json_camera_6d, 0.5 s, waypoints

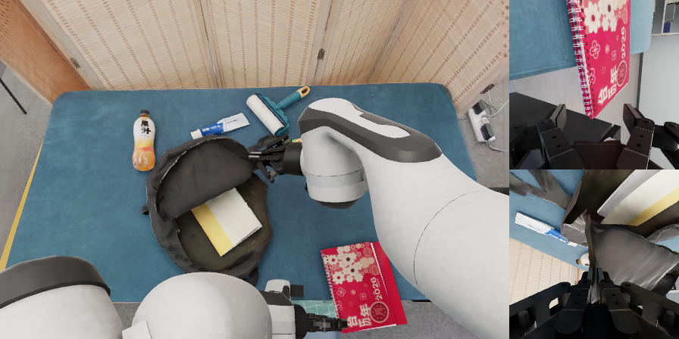R 6 -31 731, -74 -6 67, -41 83 -38, 4. L 191 381 729, 84 26 48, 54 -31 -78, 66. Camera 863, -2 -40 -92
{"right": {"position": [0.006, -0.031, 0.731], "rotation": [0.535, 0.550, 0.642, -0.406, 0.833, -0.376], "gripper": 0.004}, "left": {"position": [0.191, 0.381, 0.729], "rotation": [0.056, -0.916, 0.397, 0.543, -0.306, -0.782], "gripper": 0.066}}

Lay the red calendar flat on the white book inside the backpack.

{"right": {"position": [0.020, 0.003, 0.749], "rotation": [0.460, 0.460, 0.759, -0.405, 0.870, -0.281], "gripper": 0.000}, "left": {"position": [0.191, 0.381, 0.729], "rotation": [0.055, -0.916, 0.397, 0.542, -0.306, -0.782], "gripper": 0.066}}
